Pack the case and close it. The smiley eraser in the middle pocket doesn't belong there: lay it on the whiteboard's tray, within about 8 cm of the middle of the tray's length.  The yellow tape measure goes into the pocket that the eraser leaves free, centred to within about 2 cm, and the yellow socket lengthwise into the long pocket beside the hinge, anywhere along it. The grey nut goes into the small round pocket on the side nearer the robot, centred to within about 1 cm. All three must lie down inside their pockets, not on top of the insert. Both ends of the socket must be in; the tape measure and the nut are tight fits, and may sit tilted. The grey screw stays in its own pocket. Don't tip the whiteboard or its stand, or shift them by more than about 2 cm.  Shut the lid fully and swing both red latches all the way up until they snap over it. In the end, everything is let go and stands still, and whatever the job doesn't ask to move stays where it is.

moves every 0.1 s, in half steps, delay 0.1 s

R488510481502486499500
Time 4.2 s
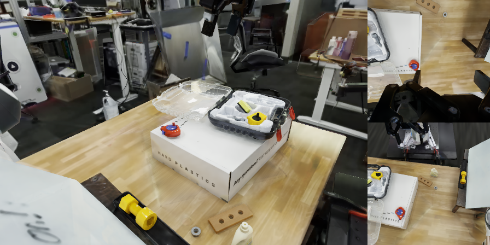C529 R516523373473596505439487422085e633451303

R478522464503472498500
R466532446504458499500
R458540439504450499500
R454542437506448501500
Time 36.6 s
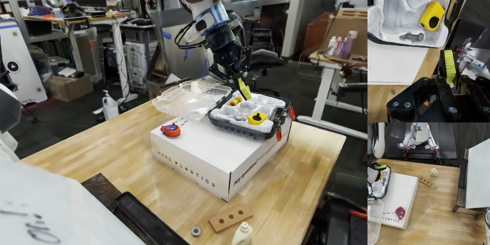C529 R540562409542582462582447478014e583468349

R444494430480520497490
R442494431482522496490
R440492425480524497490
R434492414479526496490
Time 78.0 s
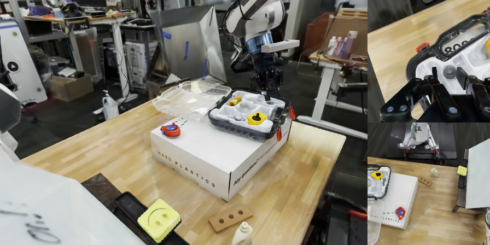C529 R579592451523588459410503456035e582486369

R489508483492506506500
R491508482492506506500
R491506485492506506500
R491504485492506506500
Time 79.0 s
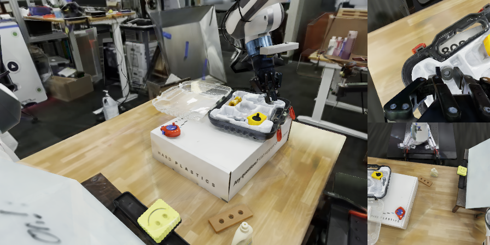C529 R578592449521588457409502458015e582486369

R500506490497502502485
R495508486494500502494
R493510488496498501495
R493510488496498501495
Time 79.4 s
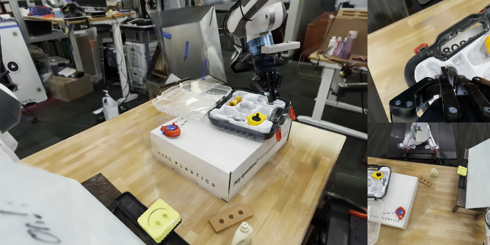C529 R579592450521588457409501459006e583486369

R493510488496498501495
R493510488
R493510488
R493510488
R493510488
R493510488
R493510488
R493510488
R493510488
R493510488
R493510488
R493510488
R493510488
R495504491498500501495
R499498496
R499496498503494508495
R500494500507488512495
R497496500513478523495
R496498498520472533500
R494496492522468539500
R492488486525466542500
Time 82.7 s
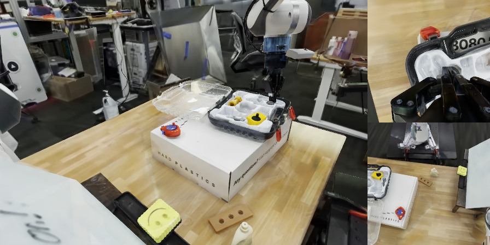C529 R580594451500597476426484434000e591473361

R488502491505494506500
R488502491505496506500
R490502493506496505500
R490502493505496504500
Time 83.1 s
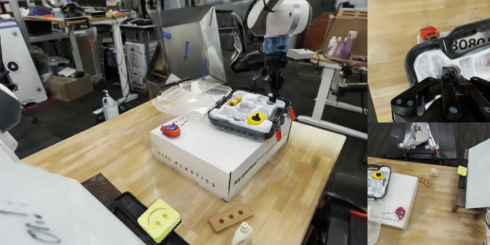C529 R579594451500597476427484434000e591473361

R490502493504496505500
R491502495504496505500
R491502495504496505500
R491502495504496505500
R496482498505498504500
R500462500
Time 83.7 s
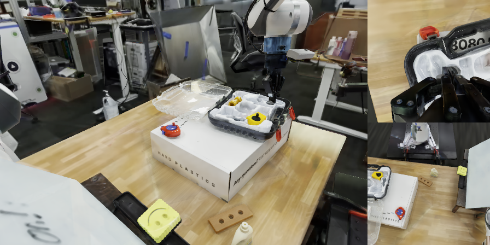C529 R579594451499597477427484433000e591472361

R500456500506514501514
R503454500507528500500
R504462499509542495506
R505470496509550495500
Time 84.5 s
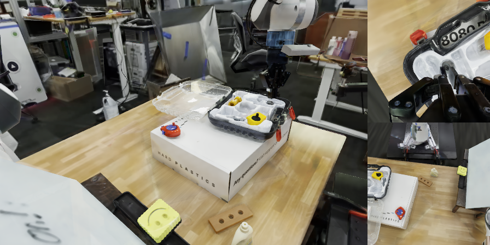C529 R578589451496598483408489462010e593468357

R502480493512556493510
R502480493512556493500
R502480493511556494507
R502480493511554494500
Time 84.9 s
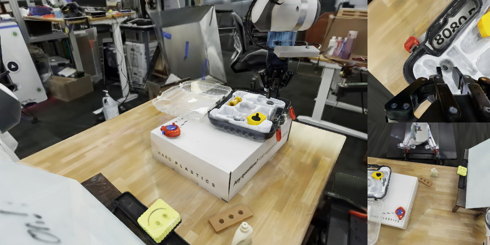C529 R578589451496599488401494488021e592466354

R504480495511554494507
R502480496510554493500
R502480496510556493508
R502480496511556491500
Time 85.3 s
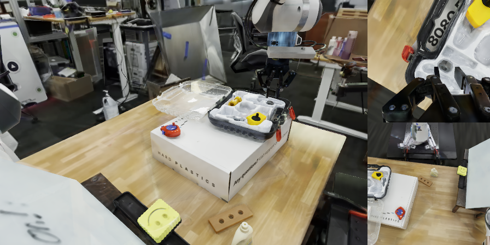C529 R577588450496600492401497514029e592465351

R505480496511554491507
R506480495511552491500
R508480497510544493505
R510480497510536493500
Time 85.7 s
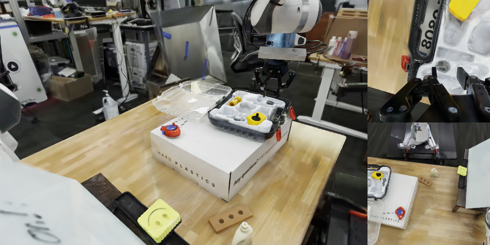C529 R576588450497600497408499540036e591464349

R512480499508524494500
R513482497506514495500
R513482500504506495500
R513482500504502495500
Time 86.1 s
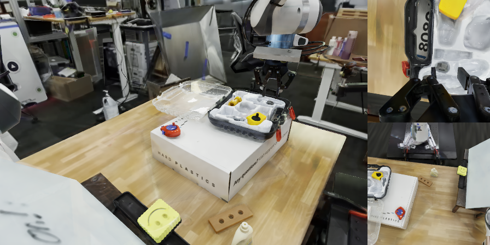C529 R576588449498600498412499548038e591464347

R513482500504500495500
R513482500504500495500
R510482500
R504488499
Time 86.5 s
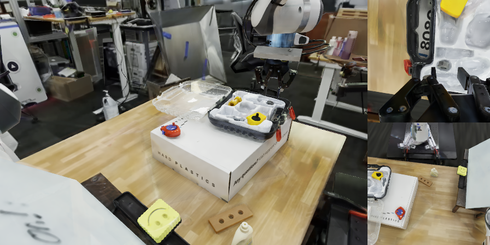C529 R577586450500600499413500549038e591463347

R502494499
hold
hold
hold
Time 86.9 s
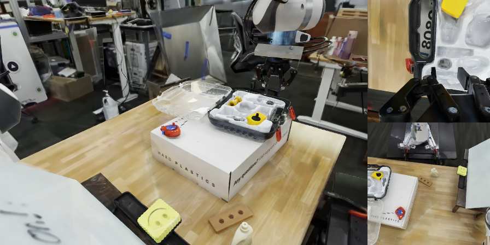C529 R577585449500600500413500549038e592462346

hold
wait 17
R500500503489510509500
R500502503478518517500
R500506500465526524500
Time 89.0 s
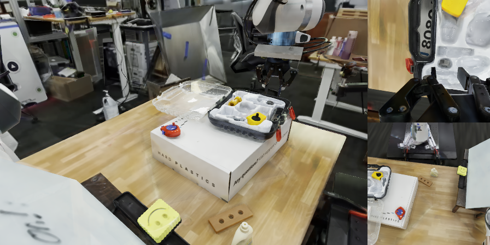C529 R578586449498600497414500551038e592463348

R497506502462528529500
R494508505460526530500
R488512504462524529500
R484516502473516524500
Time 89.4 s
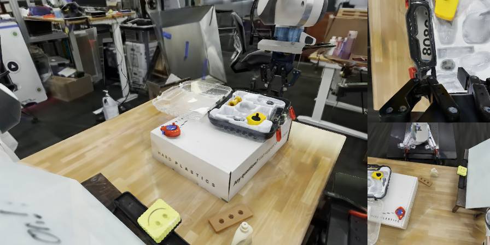C529 R579587449485597481423500564038e592467354

R480520500482508516500
R476520495489502511500
R473516491493498510500
R474512490495498509500
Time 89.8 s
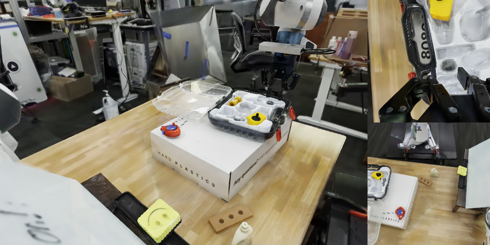C529 R579591450481595476426502567038e591471359

R480510490495498509500
R484510492497498510500
R485508494497500510500
R486506495497500510500
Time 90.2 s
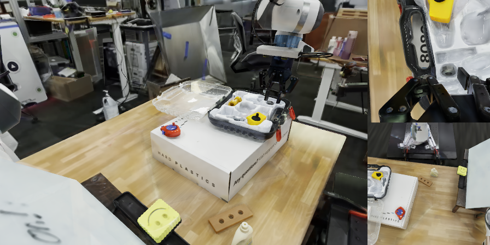C529 R578593449481595475426503567038e590472360

R486502495499500508500
R488500497499500508500
R488500497499498508500
R488500497499498508500
R488500497499500508500
R489500496499500508500
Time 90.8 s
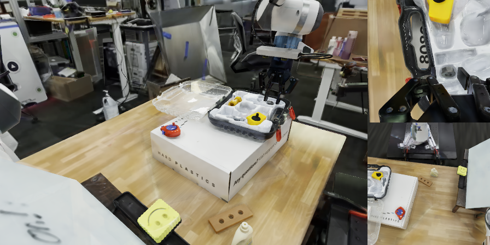C529 R577593449479595475426501567038e590472360

R494500495
R496500495
R498500494
R498498494
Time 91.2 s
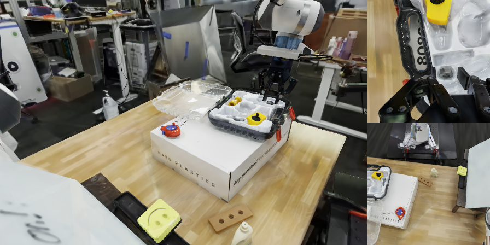C529 R576593449477594475426499567038e591472360

R498498494
R498498494
R498498494497500500492
R498496494497500500492
R499498496497500500464
R502500496499500498471
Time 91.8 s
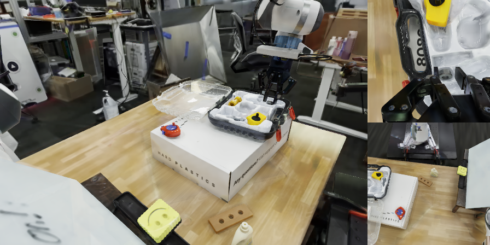C529 R575593448477594475425499567028e591472360

R503500498499500498473
R506500498499500498477
R506500498499500498477
R506500498499500498477
R504500499
R504500499
R504500499
R504500499
R504500499
R504500499
R504500499
R504500499
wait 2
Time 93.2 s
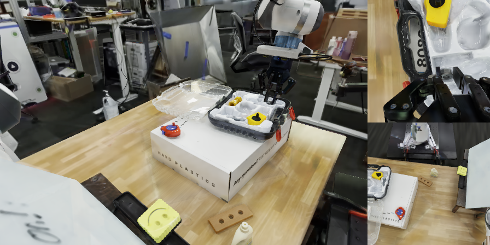C529 R576593448476594474425500567023e591472360

hold
hold
hold
hold
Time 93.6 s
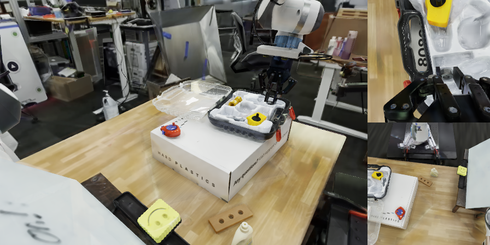C529 R576593448477594474425500567023e591472360

R500480503505500496490
R498460504510500493490
R480458530519500485490
R463458556528502481490
R458468557528502484490
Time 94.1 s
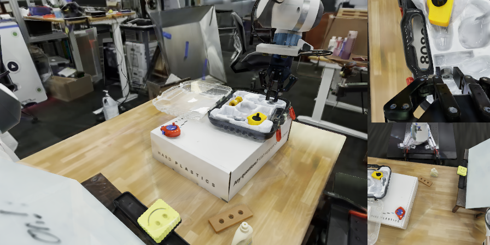C529 R576590450484596477425503566023e590471359

R451478568529502482490
R455486573528500484490
R465490570525500486490
R468494570523500487490
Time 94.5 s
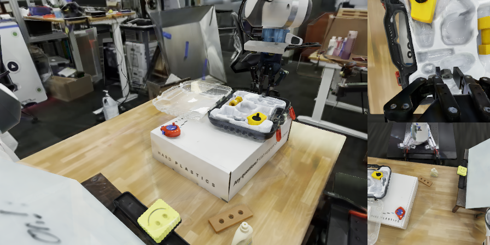C529 R570587456492599486425503566023e587471357

R472498569523500487490
R473498566521500489490
R475496557518500491490
R478500550518500494490
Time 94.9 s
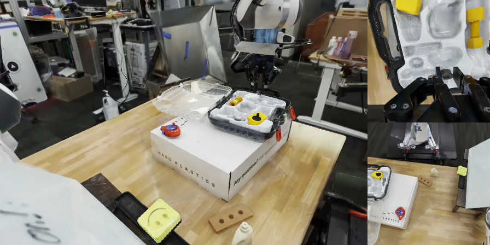C529 R568588461497600492425503567023e584473357

R481504545516500495490
R482506542515500496490
R482504536513500497490
R483506533513500497490
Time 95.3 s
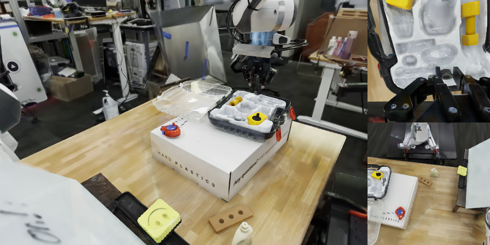C529 R567590463499600495426503567023e582475358

R483508531512500499490
R485506529512500499490
R485504527510500500490
R485502527510500500490
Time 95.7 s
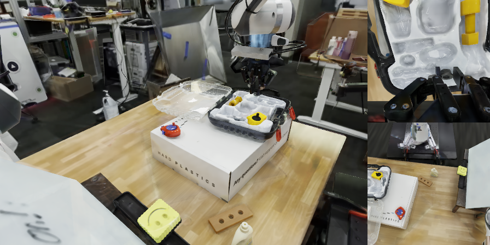C529 R567591464500600495426503567023e581476359

R485502527510500500490
R485502527510500500490
R485502527510498500514
R487502523508500501512
R489502516506500501512
R493500508504500502506
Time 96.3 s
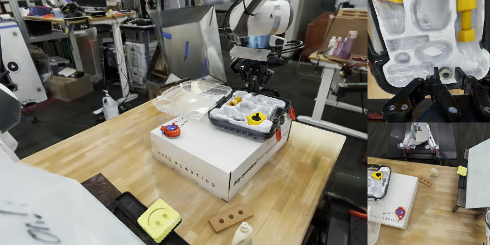C529 R566592467501600499425502566035e580477359

R495496504
R497492500
R499492498
R499494496
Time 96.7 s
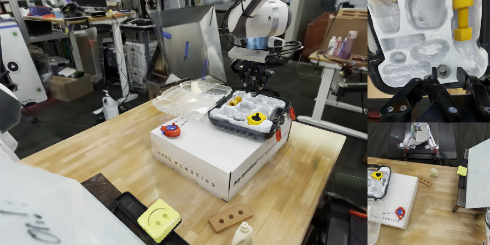C529 R565592468501600501426500567035e580478359

R498496494
R498496494
R498496494
R500496493
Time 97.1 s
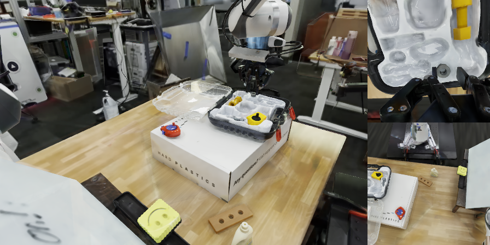C529 R565591468501600501426500567035e580478359

R500496493
R500498493
R500498493
R501500492
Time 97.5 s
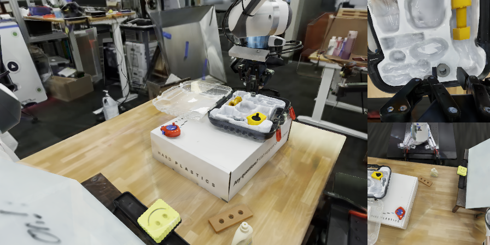C529 R565591468500600501425500567035e580477359

R501502492
R501502492
R500502493
R499500496
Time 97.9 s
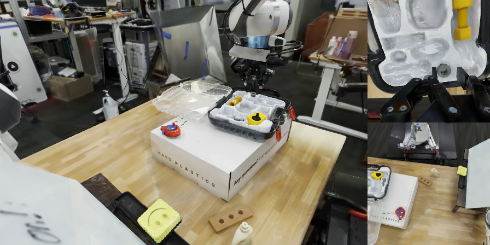C529 R565591468500600500425500567035e580477359

hold
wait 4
R503506500
R506512498
R506512498
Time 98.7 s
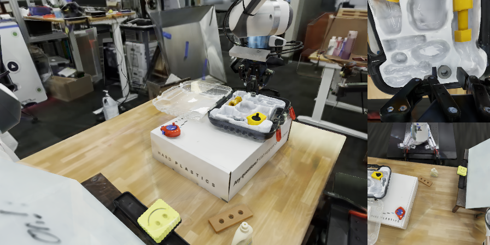C529 R565591467500600500425500567035e580477359

R504510499
R502506503
R500504507501500502465
R500502507501500502465
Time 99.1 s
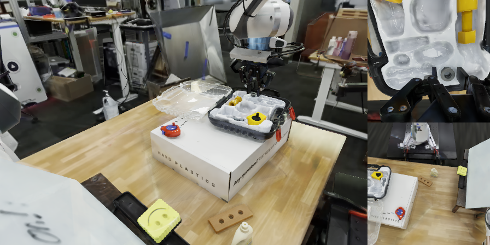C529 R566592466500600499425501567033e580477359

R500502507501500502468
R500502507503500500476
R500502507502500499477
R500502507502500499477
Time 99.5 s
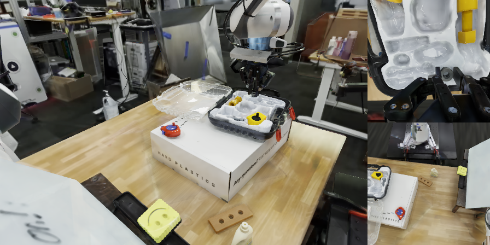C529 R566592466500600499425500567024e580477359

R500502507
R500502507
R499502506
R499502506
R501502504
R501502504
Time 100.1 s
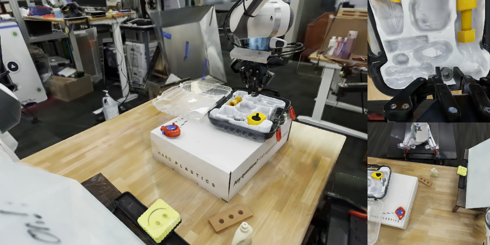C529 R565592467500600500425500567024e580477359

R501502504
R501502504
R501502504
R501502504
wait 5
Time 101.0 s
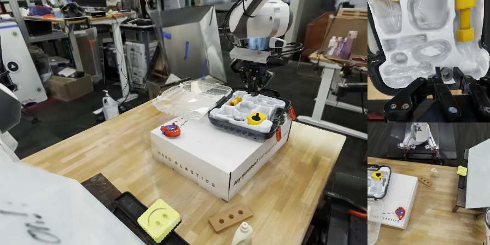C529 R565592467500600500425500566024e580477359

hold
R502486496500486500490
R504472495500470500490
R509470488500456500490
R510468480498450501490
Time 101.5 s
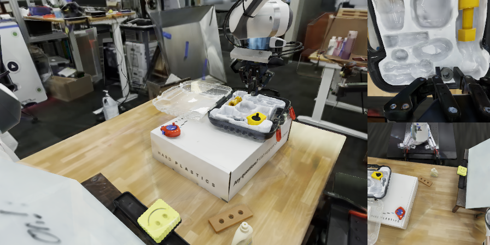C529 R566592468501600501419501558024e581477359

R512470470497446502490
R515474461498446504490
R518480451498444504490
R519482445498444504490
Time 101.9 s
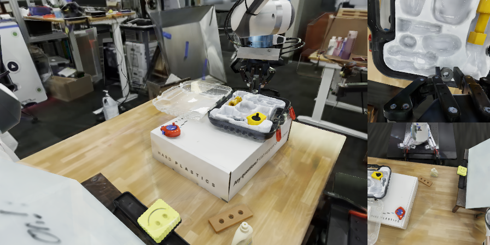C529 R568590467502600500407502536024e583475359

R517484444498444504490
R517484444499444506490
R519484445499444506490
R520484447501444504490
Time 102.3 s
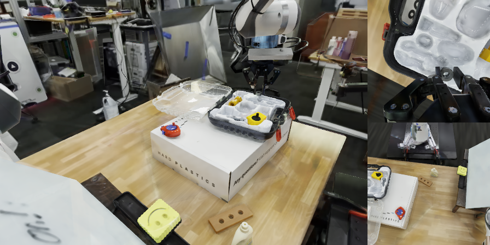C529 R570590462502600499400502509024e586472357

R520484447501444504490
R519484445501444504490
R519484445501444504490
R519484445501444504490
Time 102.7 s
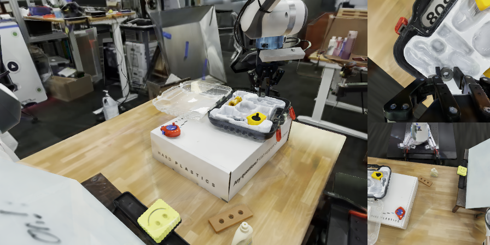C529 R573590458502600499402502482024e589469355

R518486448501446504490
R517486449501452504490
R513486455501460504490
R513488457501460504490
